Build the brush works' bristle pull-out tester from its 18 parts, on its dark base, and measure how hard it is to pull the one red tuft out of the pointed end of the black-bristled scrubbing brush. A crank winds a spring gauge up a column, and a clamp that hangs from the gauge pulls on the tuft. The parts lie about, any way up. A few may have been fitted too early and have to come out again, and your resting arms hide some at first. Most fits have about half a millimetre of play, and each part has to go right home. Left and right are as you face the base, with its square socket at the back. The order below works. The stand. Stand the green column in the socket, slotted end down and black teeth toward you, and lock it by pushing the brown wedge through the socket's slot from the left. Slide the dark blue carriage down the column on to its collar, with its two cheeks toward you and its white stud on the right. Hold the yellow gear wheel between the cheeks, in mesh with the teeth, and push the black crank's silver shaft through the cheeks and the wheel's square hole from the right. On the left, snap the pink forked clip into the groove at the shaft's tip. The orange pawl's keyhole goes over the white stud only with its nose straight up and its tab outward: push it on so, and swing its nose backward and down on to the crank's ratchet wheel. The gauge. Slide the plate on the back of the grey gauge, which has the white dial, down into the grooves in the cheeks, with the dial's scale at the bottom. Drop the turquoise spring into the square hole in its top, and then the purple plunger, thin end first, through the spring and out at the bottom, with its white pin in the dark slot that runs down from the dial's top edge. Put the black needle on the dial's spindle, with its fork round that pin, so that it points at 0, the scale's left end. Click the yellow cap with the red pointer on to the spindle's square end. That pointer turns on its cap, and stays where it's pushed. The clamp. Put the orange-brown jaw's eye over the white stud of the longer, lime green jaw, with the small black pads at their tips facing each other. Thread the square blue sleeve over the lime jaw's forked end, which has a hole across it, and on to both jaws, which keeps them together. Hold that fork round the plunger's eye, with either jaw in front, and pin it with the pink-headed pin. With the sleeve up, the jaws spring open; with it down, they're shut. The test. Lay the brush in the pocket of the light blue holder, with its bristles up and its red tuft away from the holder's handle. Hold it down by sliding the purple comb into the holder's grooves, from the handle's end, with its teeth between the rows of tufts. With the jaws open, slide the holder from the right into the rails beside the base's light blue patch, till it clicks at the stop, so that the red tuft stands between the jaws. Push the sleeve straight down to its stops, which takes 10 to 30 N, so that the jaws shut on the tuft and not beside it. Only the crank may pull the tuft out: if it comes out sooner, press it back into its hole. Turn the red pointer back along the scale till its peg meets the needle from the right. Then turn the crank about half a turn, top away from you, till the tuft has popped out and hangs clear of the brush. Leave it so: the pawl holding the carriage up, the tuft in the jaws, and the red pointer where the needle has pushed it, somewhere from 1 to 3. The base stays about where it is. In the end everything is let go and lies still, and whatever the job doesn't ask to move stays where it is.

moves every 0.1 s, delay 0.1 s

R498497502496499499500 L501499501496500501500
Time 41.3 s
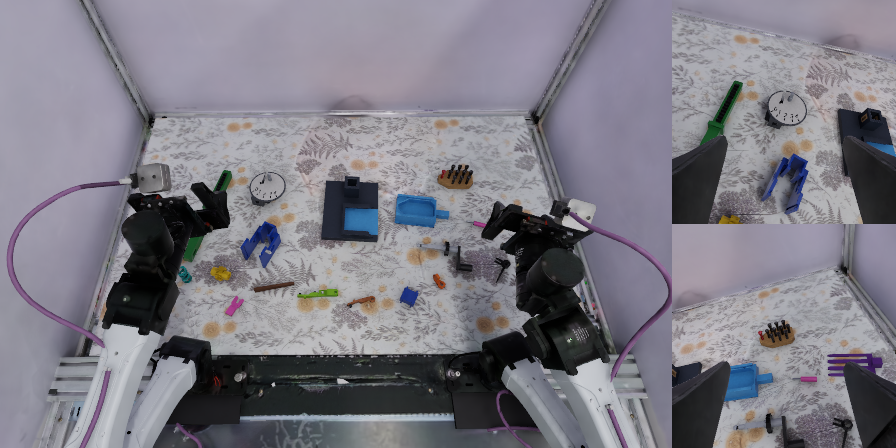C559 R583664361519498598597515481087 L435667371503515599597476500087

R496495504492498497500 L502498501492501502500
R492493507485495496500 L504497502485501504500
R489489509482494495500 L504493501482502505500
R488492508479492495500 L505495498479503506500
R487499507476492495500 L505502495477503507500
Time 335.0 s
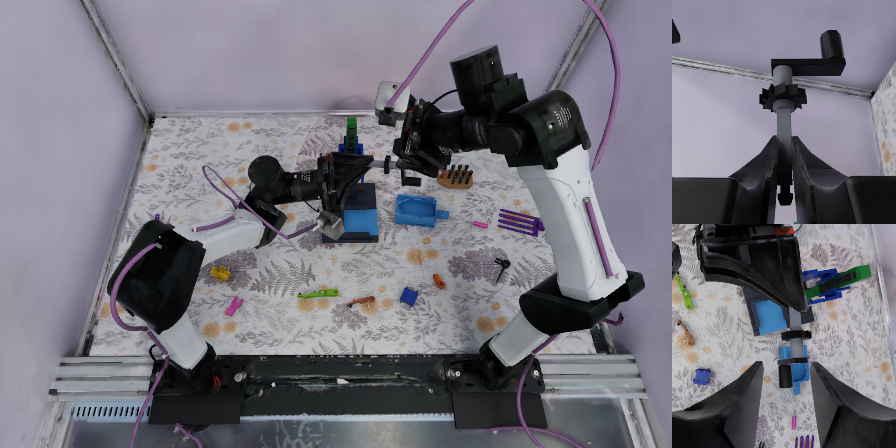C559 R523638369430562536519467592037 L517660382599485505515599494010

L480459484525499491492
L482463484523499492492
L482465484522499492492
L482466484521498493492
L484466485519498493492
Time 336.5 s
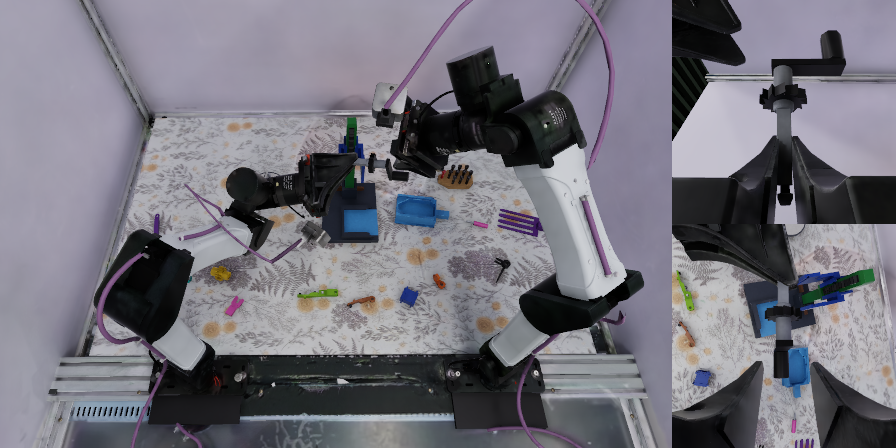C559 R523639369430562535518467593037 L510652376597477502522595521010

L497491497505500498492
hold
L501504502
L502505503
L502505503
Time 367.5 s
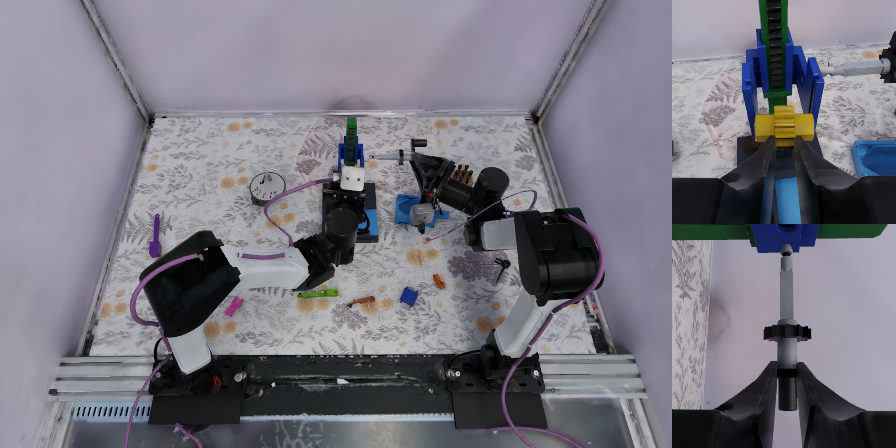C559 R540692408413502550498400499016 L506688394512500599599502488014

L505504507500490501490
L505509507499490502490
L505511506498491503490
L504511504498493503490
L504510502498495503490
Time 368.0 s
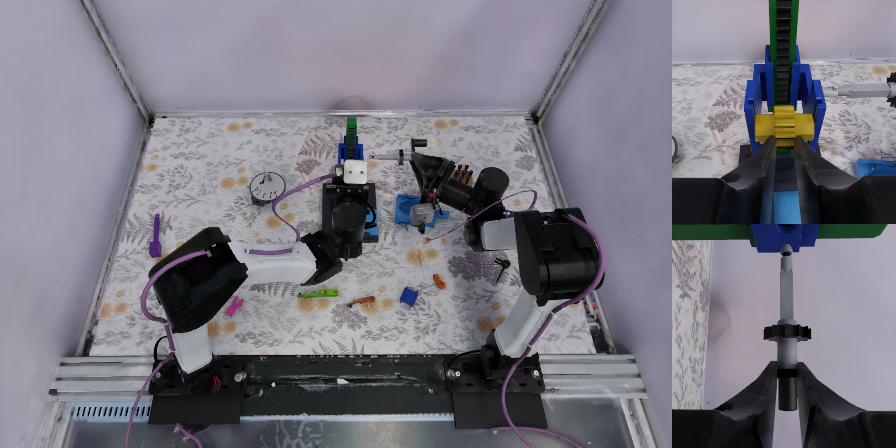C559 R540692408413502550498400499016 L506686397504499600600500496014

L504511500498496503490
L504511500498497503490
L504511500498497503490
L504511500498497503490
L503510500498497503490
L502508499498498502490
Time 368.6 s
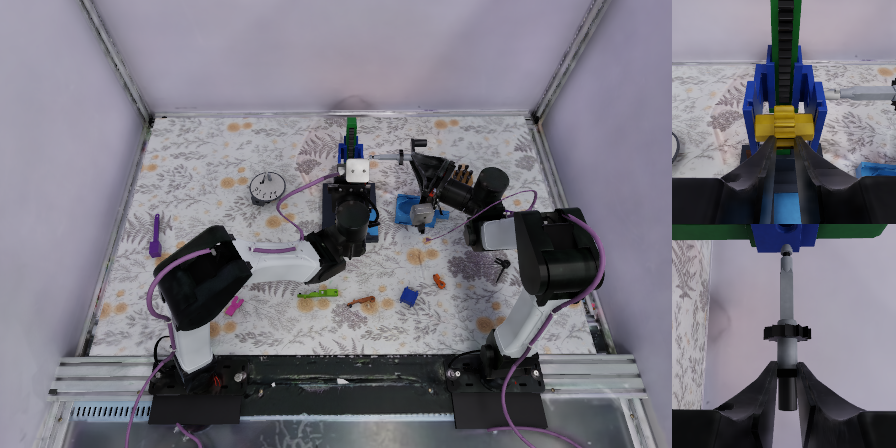C559 R540692408413502550498400499016 L506687397501499600600501500015

L502504499
hold
hold
hold
hold
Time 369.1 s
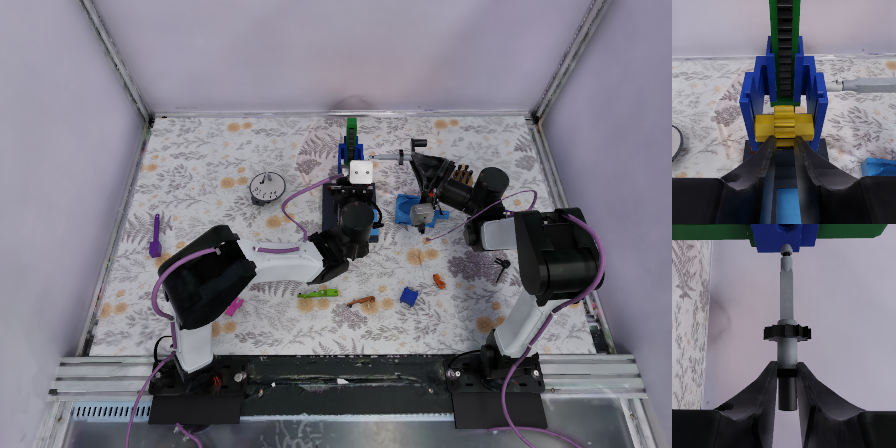C559 R540692408413502550498400499016 L507688397499501600600503501015

L500500503
L500500506
L500500507500500501490
L502500508
L501499511
L499499512
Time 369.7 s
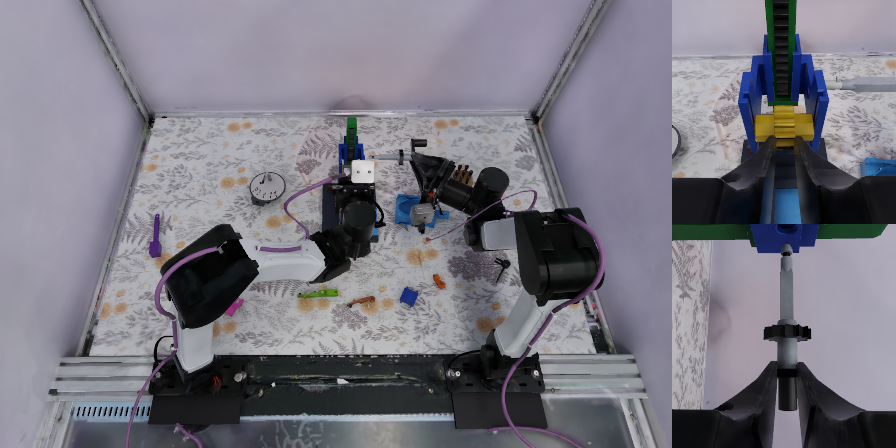C559 R540692408413502550498400499016 L507689398499501600600503501015

L499498513
L499498514
L500498513
L500497514
L500497514
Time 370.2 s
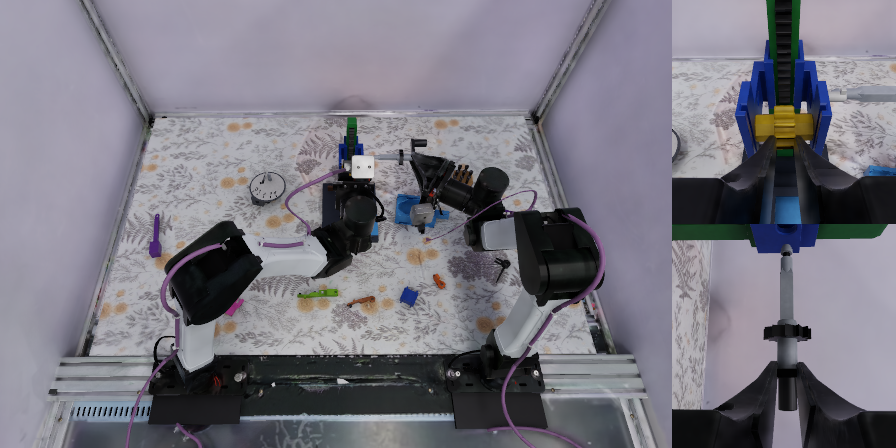C559 R540692408413502550498400499016 L507689401497501600600503503015

L500497514
L500498511
L500498508
L500498506
L500498506
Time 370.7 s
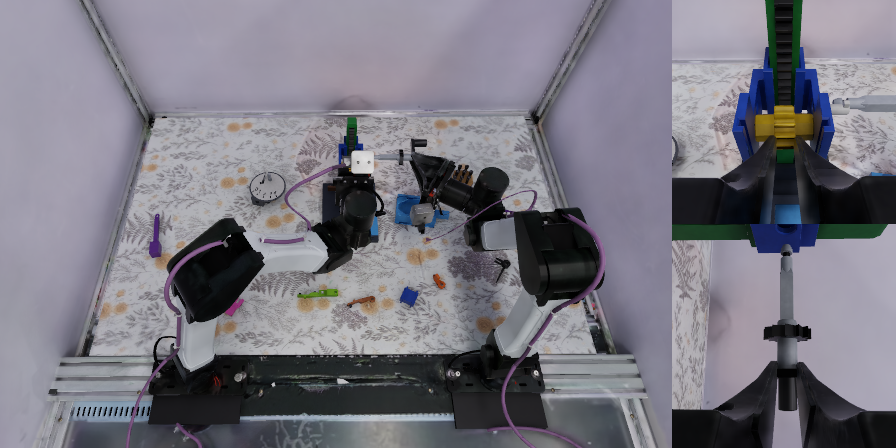C559 R540692408413502550498400499016 L507689403497501600600503503015

L500498506
L500498506
L500498505
L500498503
L501498501
hold
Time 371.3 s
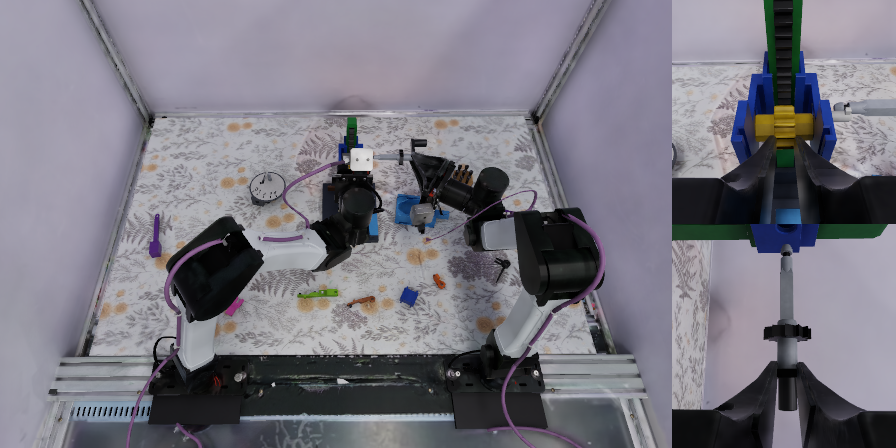C559 R540692408413502550498400499016 L507689404499501600600503501015

hold
L500498501
L500497503
L500497505
L500498506
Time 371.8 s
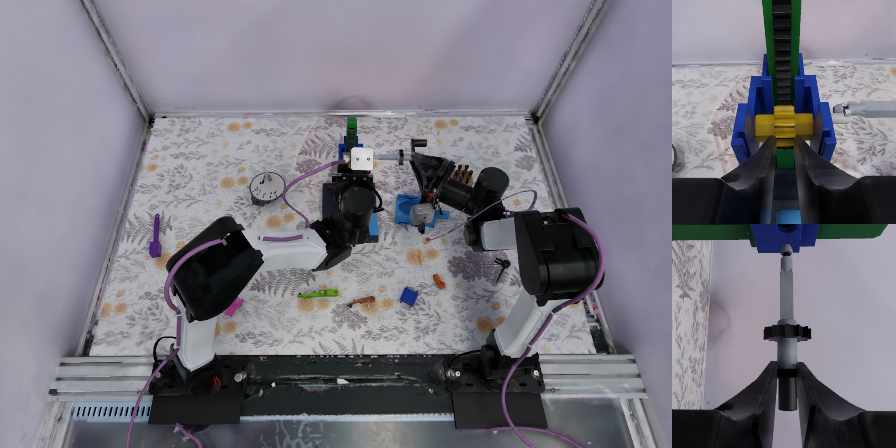C559 R540692408413502550498400499016 L507688405499501600600503501015

L500501506
L500502505
L500502503
L500502503
L500502502
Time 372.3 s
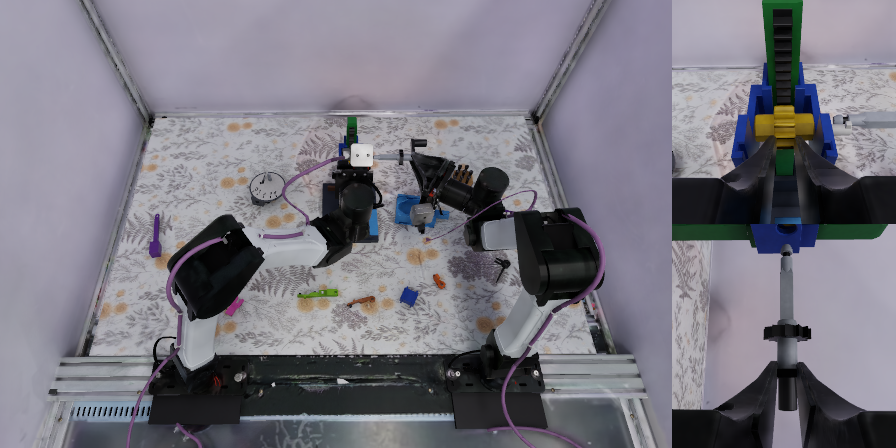C559 R540692408413502550498400499016 L507687406499500600600503501015

L500502502
L499502502
L500502502
L500502502
L500502502
L500502501
L499502501
L499502501
L499502501
L499502499
L499502496
L499503496
L499504496
L499505496
L499505497
L499505497
L499505498
L499505498
L499505498
L499505498
L499505498
L499505498
L499505498
L499504498
L499504498
L499500498
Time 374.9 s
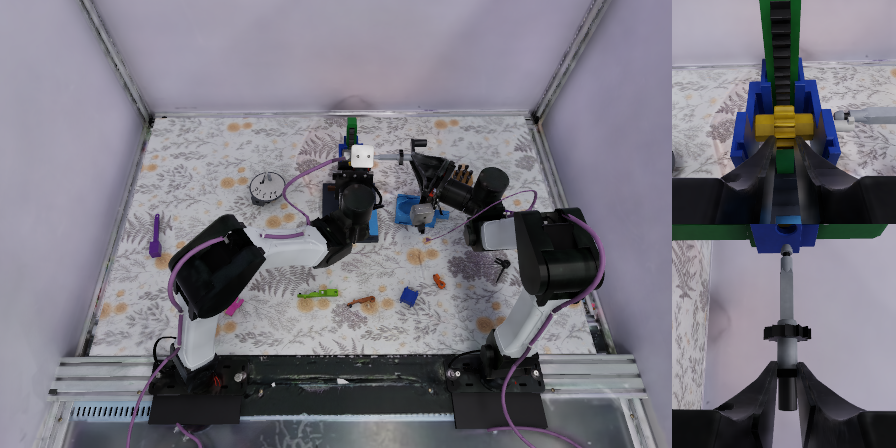C559 R540692408413502550498400499016 L507688406499501600600504501015

L499500498
hold
hold
hold
hold
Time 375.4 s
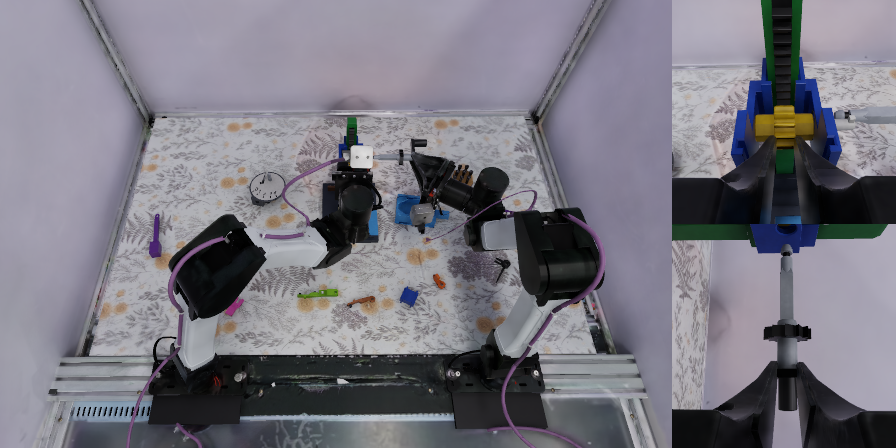C559 R540692408413502550498400499016 L507689406499500600600503501015

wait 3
L499500499
hold
hold
L500498500
L500494502
L500493502
L500493503
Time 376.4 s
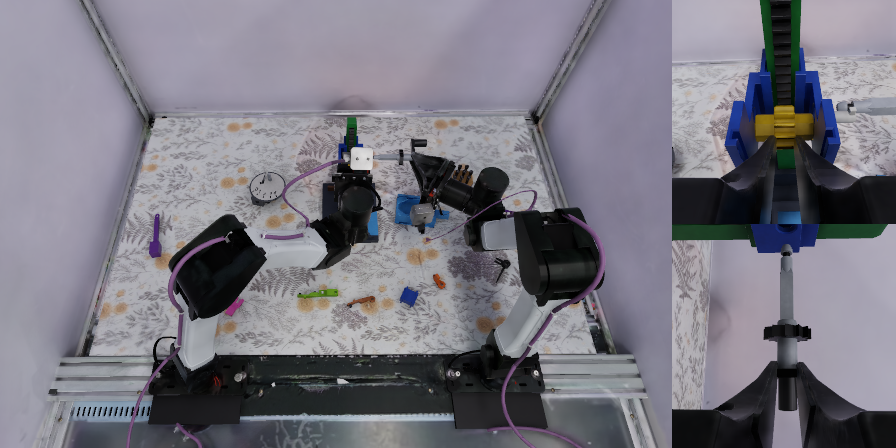C559 R540692408413502550498400499016 L507690406500502600600505500015

L500493503
L500492504
L500492504
L500492504
L500492504
L500492504
L500492504
L501492503
L500492503
L500494502
L500496501
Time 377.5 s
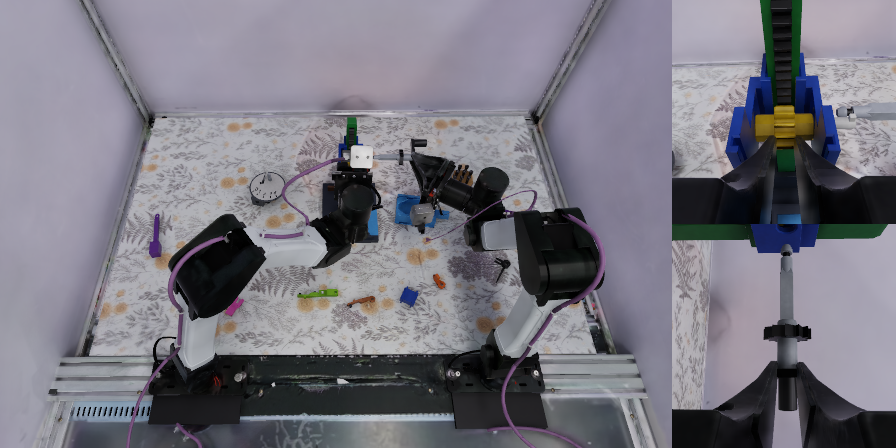C559 R540692408413502550498400499016 L507690407500502600600504500015

L500496501
L500496501
L500496501
L501497501
L500497501
L500497501
L500500500500500500490
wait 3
L500500497
L500500495
L500498493500501499490
L500497491500502498490
L499495491500502497490
L499494490499503496490
L499494491499503496490
L499494493500503497490
L499497494500502498490
L499504496
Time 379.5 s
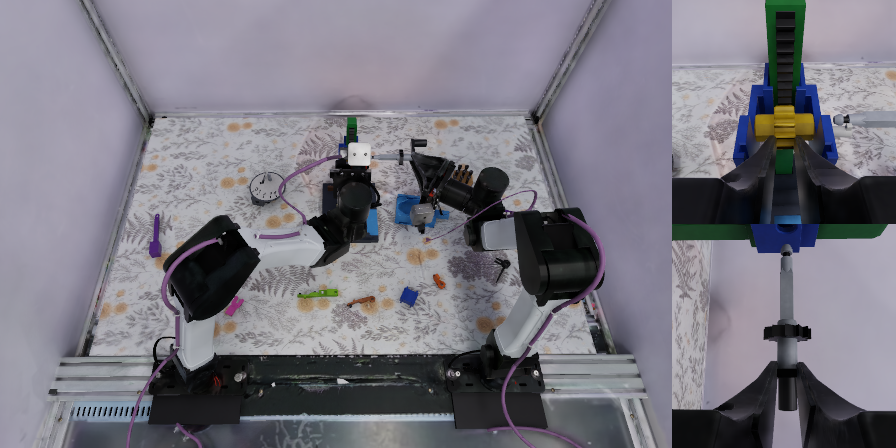C559 R540692408413502550498400499016 L507687406500501600600501500015

L499507497
L499507498
L499508498
L500507498
L500508497
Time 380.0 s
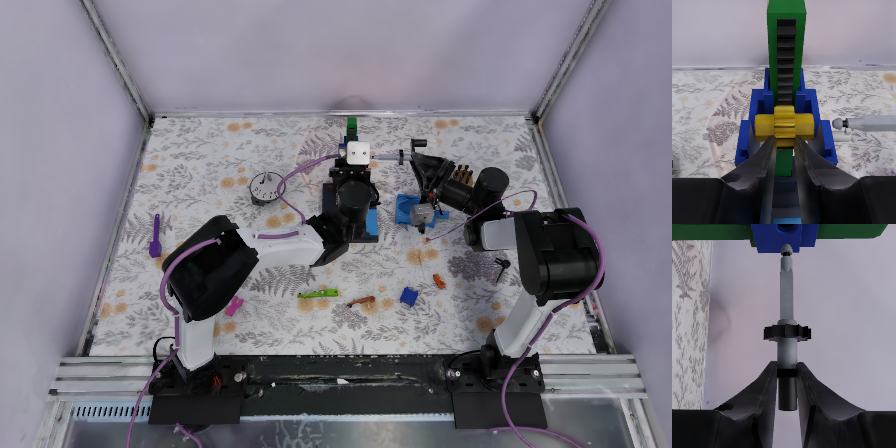C559 R540692408413502550498400499016 L507686406501501600600501499015

L500507497
L500507497
L500507497
L500507497
L499507497
L499507497
L499507497
L499505498
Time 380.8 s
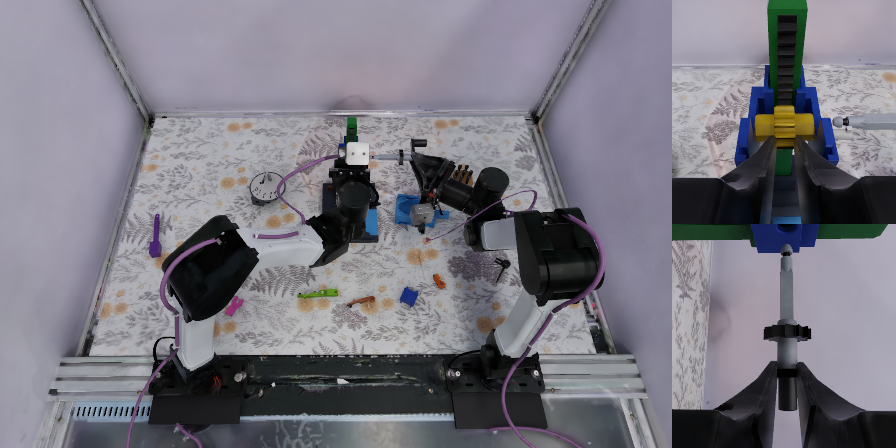C559 R540692408413502550498400499016 L507687406501501600600500499015

L499503498
hold
hold
hold
hold
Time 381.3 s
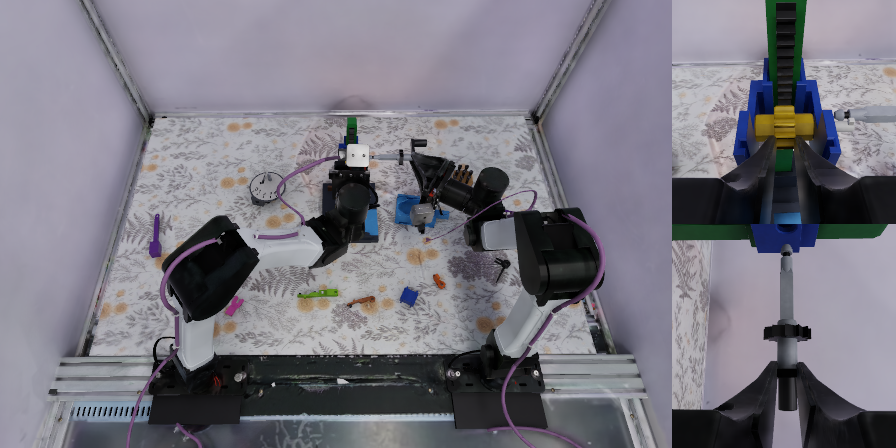C559 R540692408413502550498400499016 L506688406502502600600501498015

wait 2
L500499500
L500499501
L500499502
L500499503
L500499503
L500499504
L500499504
L500499504
L500499504
L500499504
L500499504
L500499504
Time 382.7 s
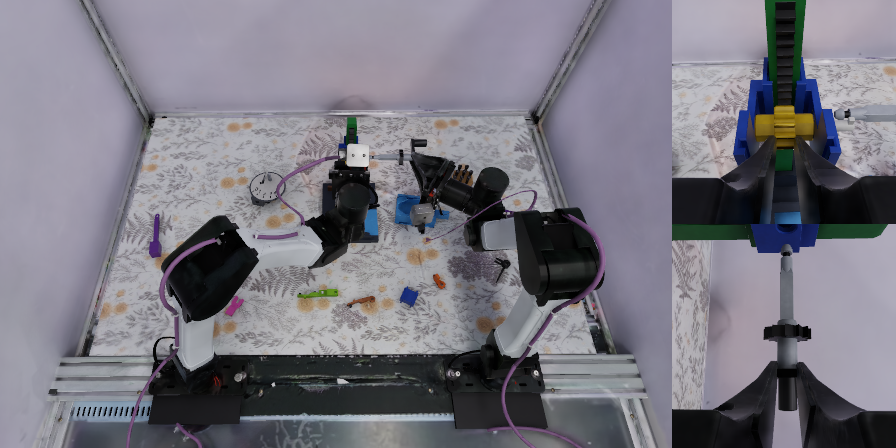C559 R540692408413502550498400499016 L506688406502502600600501498015

L501499503
L501499503
L501499502
hold
hold
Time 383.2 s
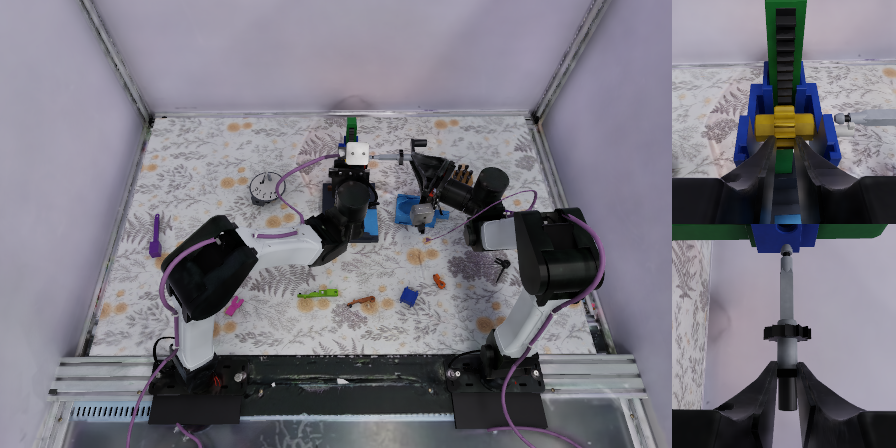C559 R540692408413502550498400499016 L506688407502502600600501498015

hold
L500501501
L500502502
L500502503
L500502503
L500502502
L500501502
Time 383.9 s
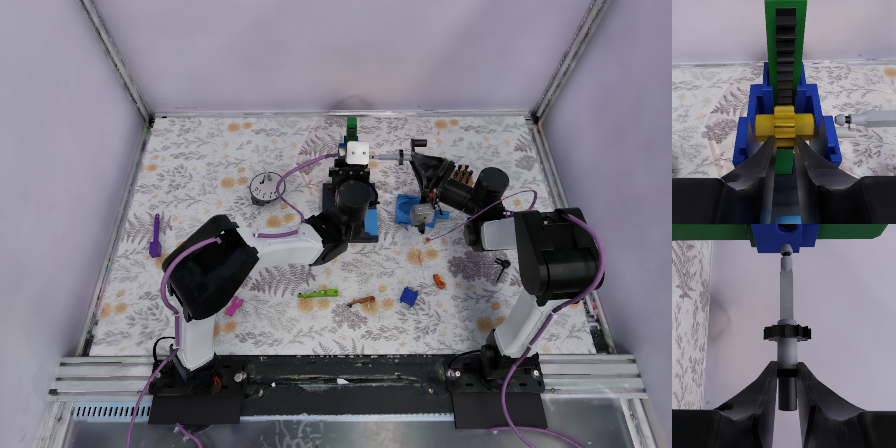C559 R540692408413502550498400499016 L506688407502502600600501498015

hold
hold
hold
hold
hold
hold
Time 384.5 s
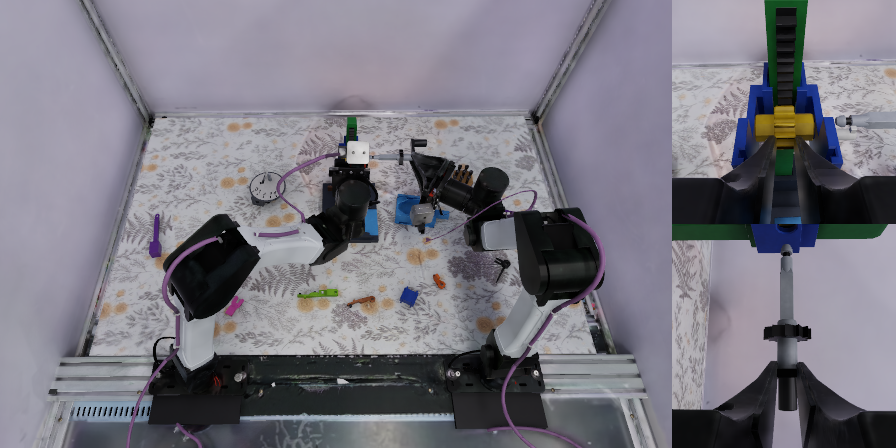C559 R540692408413502550498400499016 L506688407502502600600501498015

R498500498
R495500497
R492500495
R492500494
R496500496
R501499498
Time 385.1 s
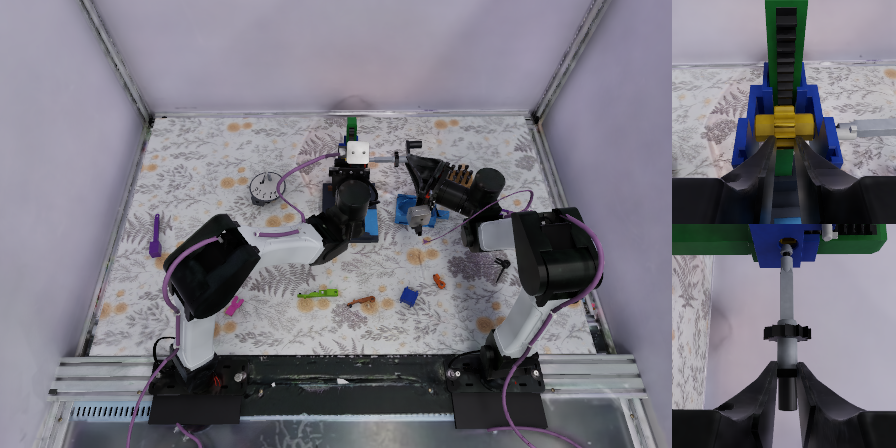C559 R537692407412502547497400499016 L506688408502502600600501498015

R503498500
R503498499
R503498499
R502497499
R501495500
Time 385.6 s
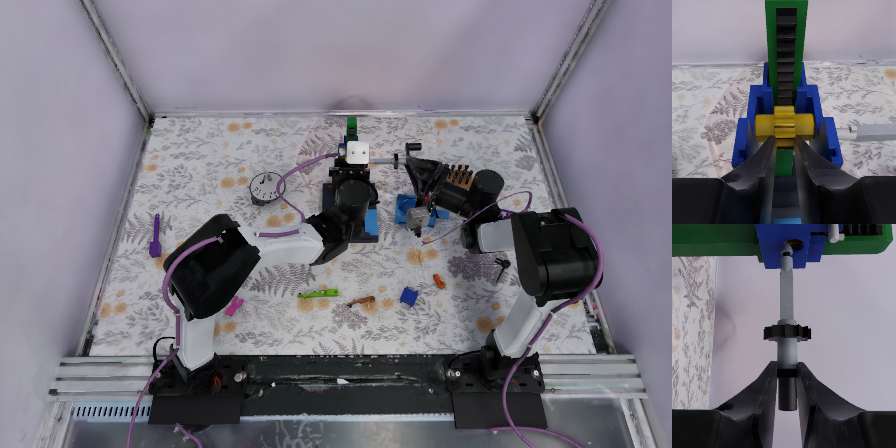C559 R537693406412503548497400501016 L506688408502502600600501498015

R501494500
R500496500
hold
hold
hold
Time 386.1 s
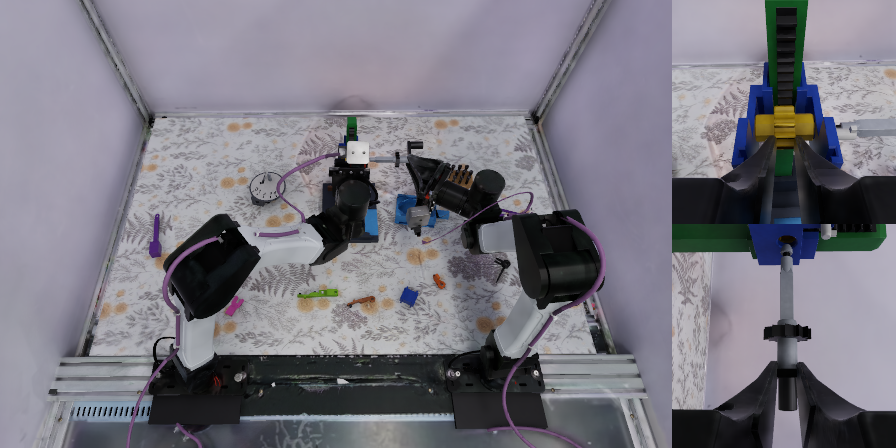C559 R537692406413502549497400499016 L507688408502502600600501498015

hold
R498500500
R497500501
R496500501
R496500502
R496500502
R496500503
R496500503
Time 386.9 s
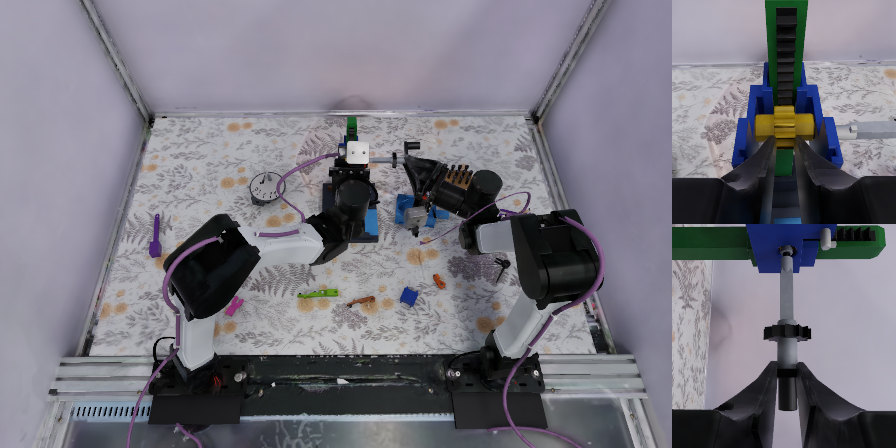C559 R536692406413502549497400499016 L507688408502502600600501498015

R496500503
R495500503
R495500503
R494500503
R493500502
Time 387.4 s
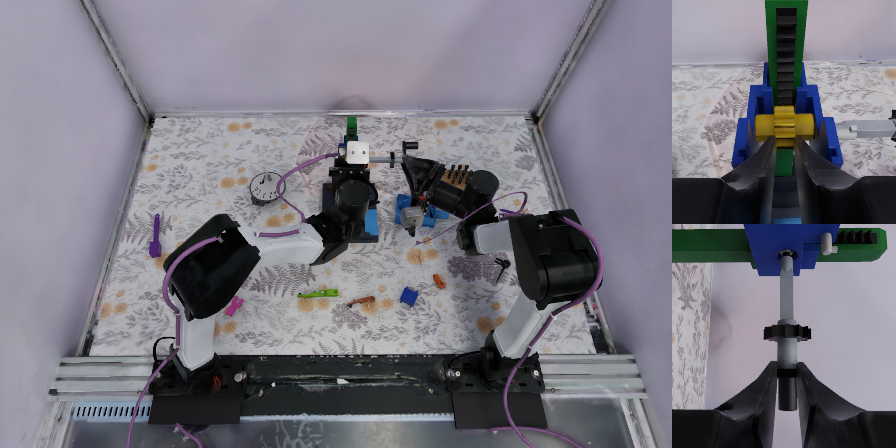C559 R535692406413502550497400499016 L506688408502502600600501498015

R493500502499500500490
R492500502
R493500501
R495500501
R496500501
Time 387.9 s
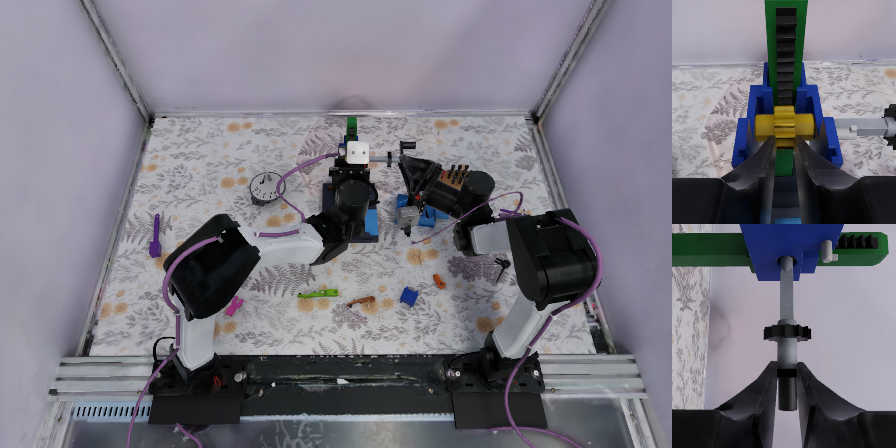C559 R533692406414502551497400499016 L506688408502502600600501498015

R497500501
R497500501
R497501501
R497500501
R498500502
R498500501
hold
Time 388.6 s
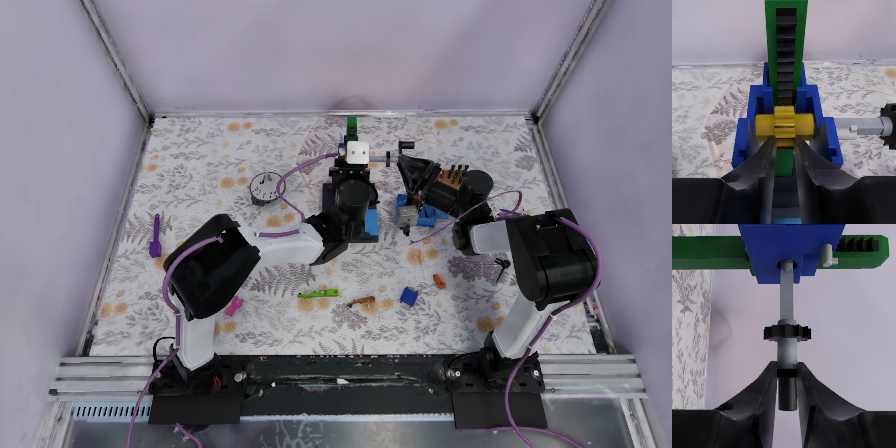C559 R532692407414502551497400500016 L507688408502502600600501498015

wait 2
R498500500
R495500499
R493500499
R491500499
R490500500
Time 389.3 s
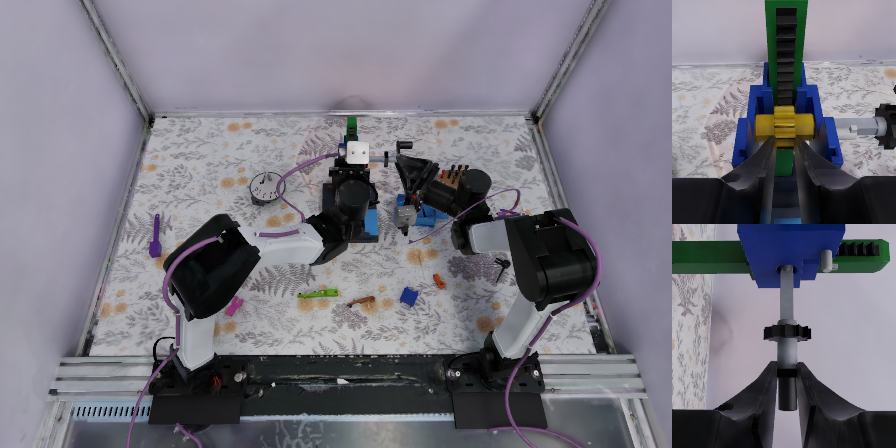C559 R531692407414503550497400500016 L506688408502502600600501498015

R491500500
R491500500
R491501500
R491501500500501500490
R490501500
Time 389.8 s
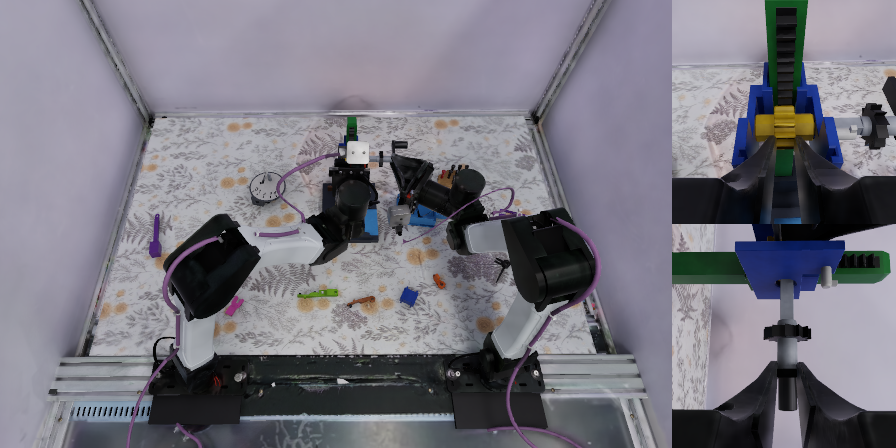C559 R528692407414503551497400501016 L506688408502502600600501498015

R489501500
R490500500
R490501500
R490501501
R489500501
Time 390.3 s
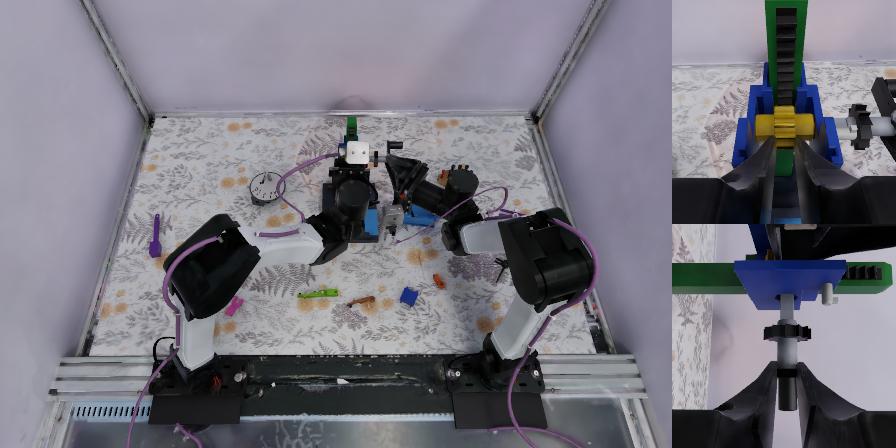C559 R526692407415503552497400501016 L506688408502502600600501498015

R487501500
R500500500500500500490
R500500500
hold
hold
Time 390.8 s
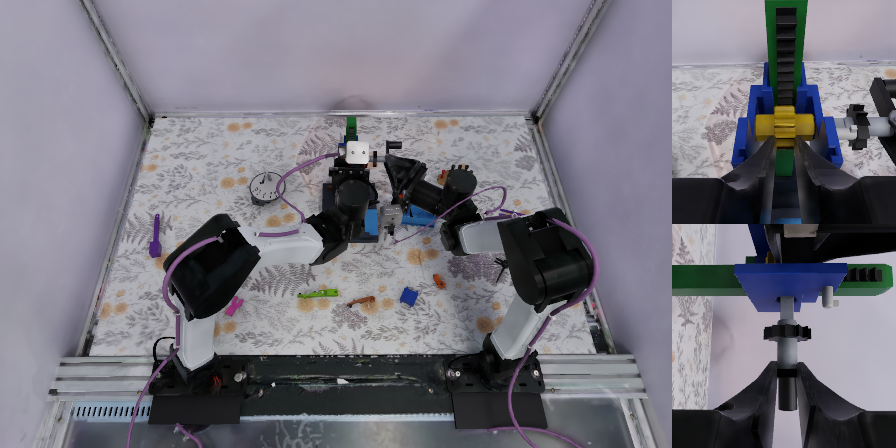C559 R525692407415504552496400501016 L506688408502502600600501498015

L500501498
L500501498
L500500498
L500501498
L500500498
L500500498
L500501498
L500501498
L500501498
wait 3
R497500500
R494500500499501500490
R495500500
R492500500
R491500501
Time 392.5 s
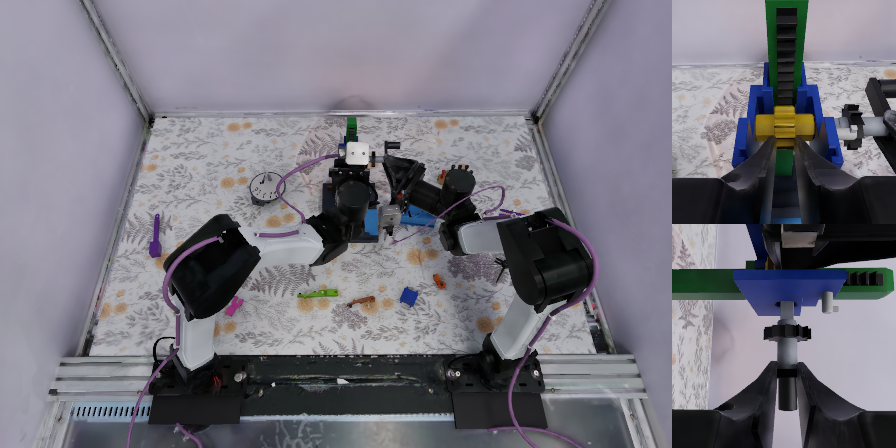C559 R524692406415504552496400502016 L506688407502502600600501498015

R489500501
R488500501500499501490
R485500501500498501490
R484501501500496501490
R487501501500497501490
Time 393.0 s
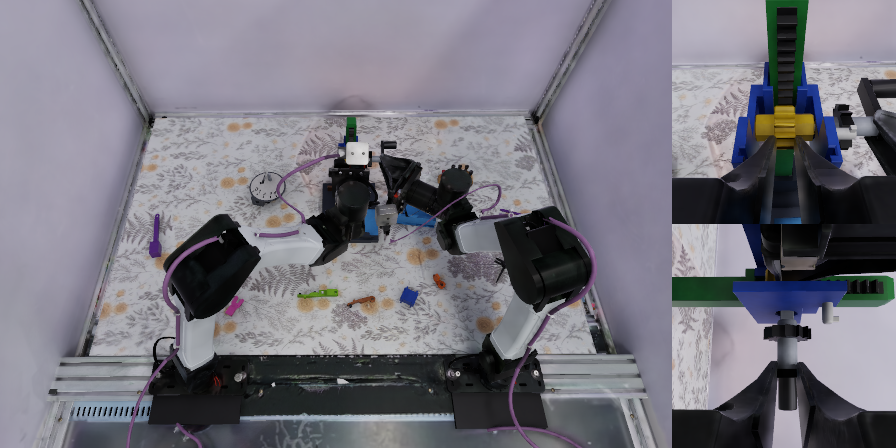C559 R521692407414504551496400502016 L506688407501502600600501499015

R493501500
R500500500500500500490
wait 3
L501500500499501500514
R500500499
hold
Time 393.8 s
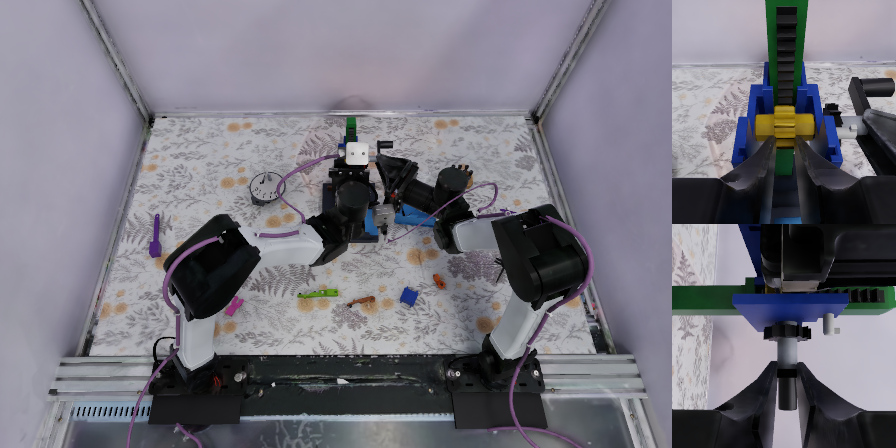C559 R520692407414504550496400501016 L506688407502502600600501498018

L499498501500500499495
L499498501500500499494
L499498501501500499495
L500497501
L500496501
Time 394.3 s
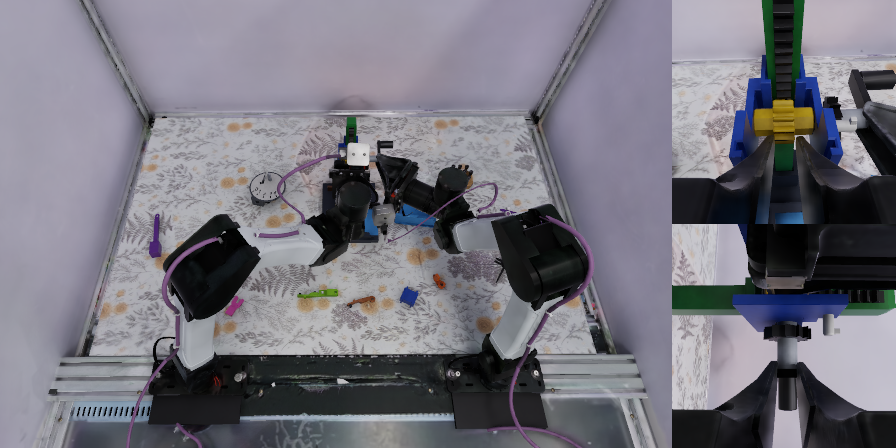C559 R520692407414504550496400501016 L506689407502504600600502498017

L500495501
R500500500 L500500500500500500500
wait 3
R499500500
R498500500
R497500500
R496500500
R495500500
R494500500
R494500500
R493500501
R493500500
R494500500
R494500500
R494500500
R494500500
R494500500
R500500500
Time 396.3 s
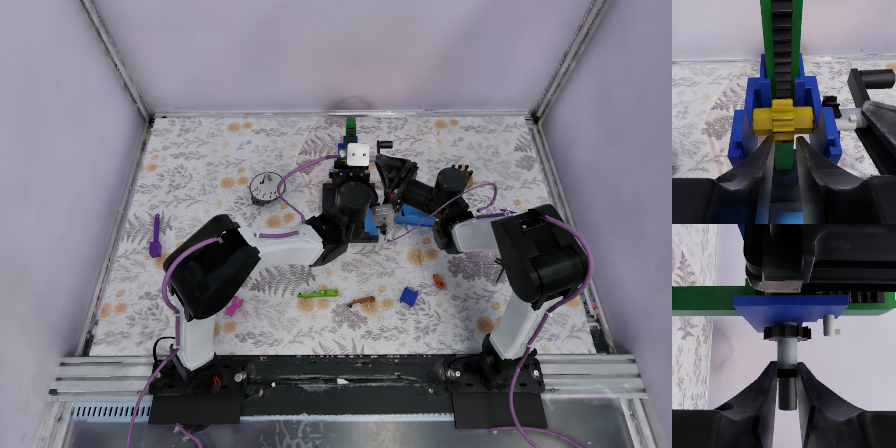C559 R520692407414504550496400501016 L507689407502504600600502498017

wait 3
R500500500
R500500499500500501490
R499501499500500502490
R498501499500501503490
R497501499
R497500499500502501490
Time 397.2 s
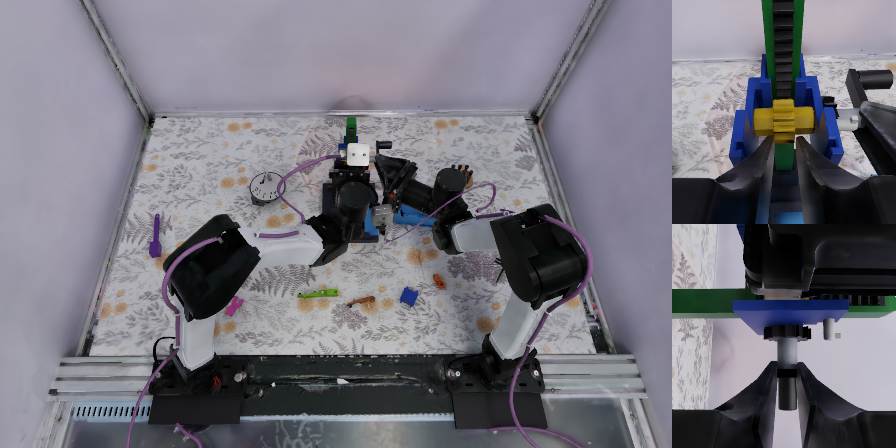C559 R519692407414503550497400501016 L506689407502504600600502498017

R498500499
R497500499500500501490
R496500498
R496500498
R496500499
R496500499
R497500499
R497500499
R497500499
R497500499
R500500500
hold
R501500499
hold
R502500498
R503500498
R504500498
R505500497
R505500497
R505500497 L500499498
R505500496 L500499496498500500500
R506500496 L500498493496500500500
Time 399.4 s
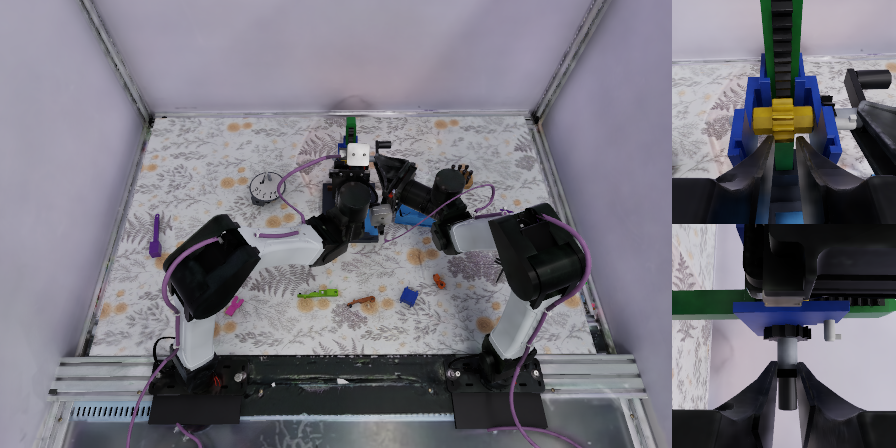C559 R519692407414503551497400501016 L506689407502504600600502498017

R505500496 L500498491494500500500
R504500497 L502494487496507499500
R503500497 L503493483498513499500
R502500497 L504493481496516499500
R501500498 L504495481494516500500
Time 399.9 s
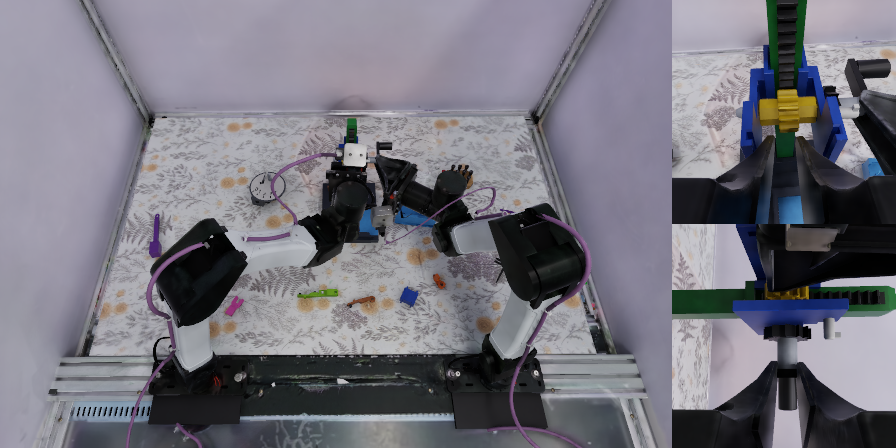C559 R520692406414502551498400501016 L506689403508509599600502492017

R500499498 L505495482495514500500
L503499481496512501500
L502504478497510501500
L504504477497509501500
L506502482498507501500
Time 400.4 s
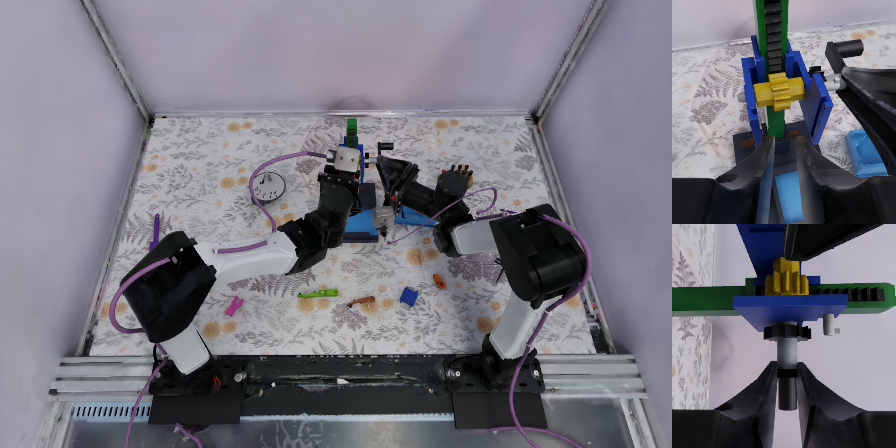C559 R521692406414502551498400501016 L505687397522513597598501478017

L505497485498506500500
L504495485498505500500
L502496485498504501500
L502496485498504501500
L502497487498504501500
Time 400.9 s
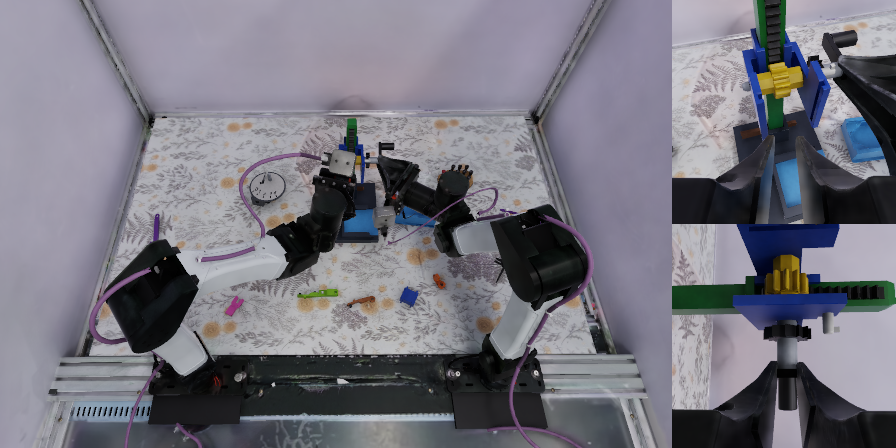C559 R521692406414502551498400501016 L504685393525514596597501474017

L502500488497503501500
L502500488497503501500
L503500489497503501500
L504501490498503501500
L505502492499503501500
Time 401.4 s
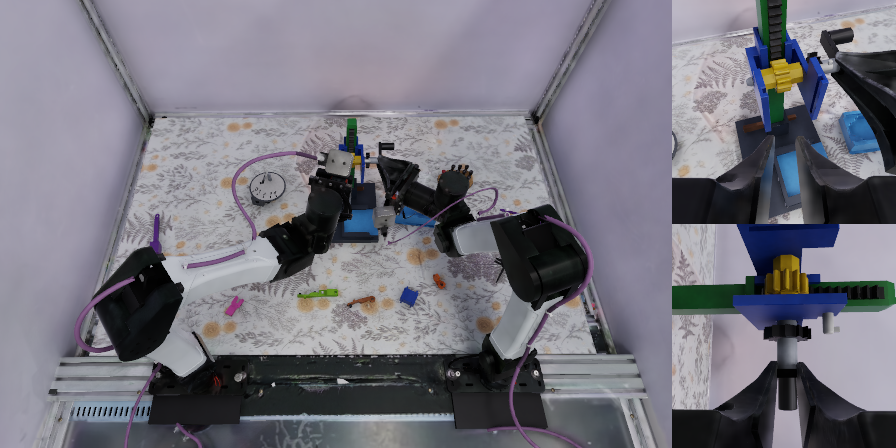C559 R521692406414502551498400501016 L502683390526517595596501473017

L506503494
L506503494
L506503495
L506502495
L506502496
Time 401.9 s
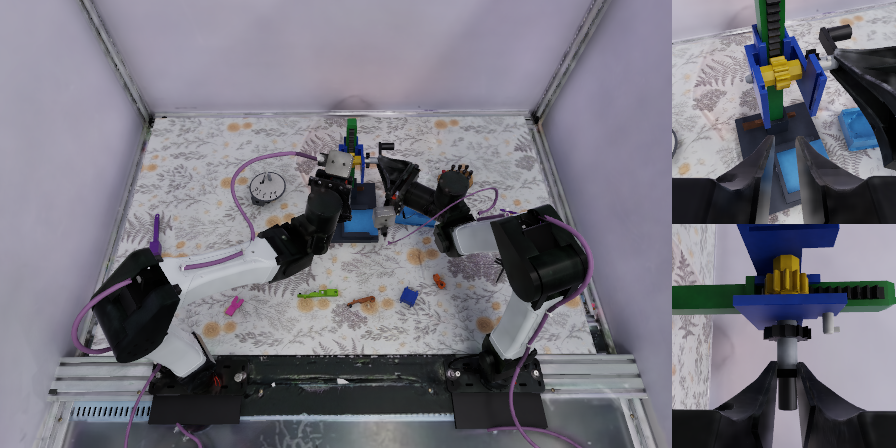C559 R521692406414502551498400501016 L503683390527517595596501472017

L504501497
L502501499
hold
hold
hold
L492504496498500503521
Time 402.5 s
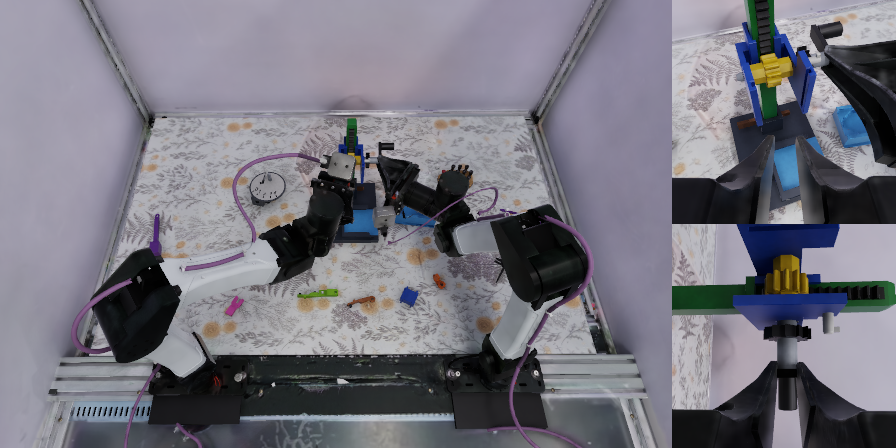C559 R521692406414503551498400502016 L504683389529517594596501471017

L484507491496500506521
L473516489492500512516
L465521491489501516500
L471519495491501514500
L467527497488500516500
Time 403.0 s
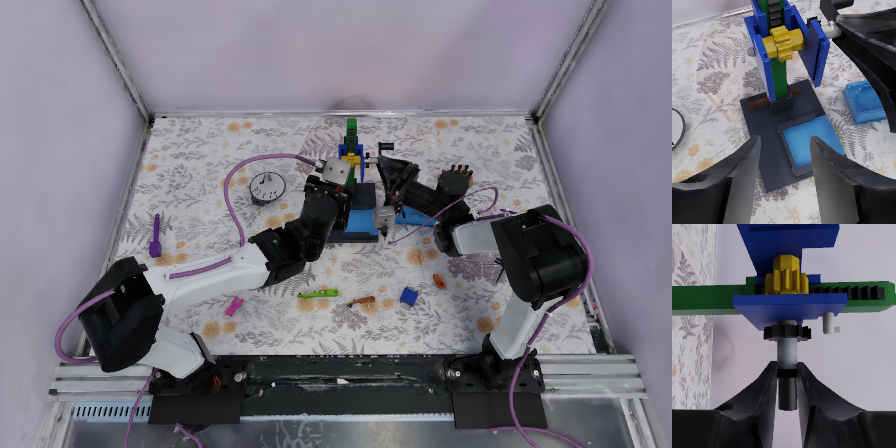C559 R521692406414503551498400502016 L498686385529526592595506469038

L464533497486500518500
L469528497488500516500
L465528495487500516500
L463529493486501516500
L467525494488501513500
